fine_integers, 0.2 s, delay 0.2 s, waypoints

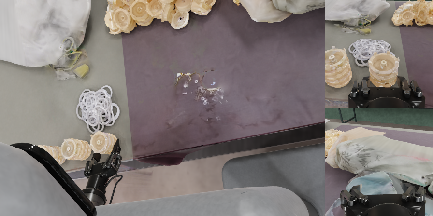R 293 -454 224, 75 29 -59, 35 -94 -2, 88. L 268 395 13, 82 6 -57, 8 -100 1, 58. Camera 79 -221 848, 26 44 -86, -12 -87 -48
29330,-45395,22431,-26102,-4631,-13243,8764,26796,39459,1261,-27561,-1119,-14421,5768

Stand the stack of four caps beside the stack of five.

29330,-45395,22431,-26102,-4631,-13243,8778,26570,39940,563,-27590,-1045,-14360,5302
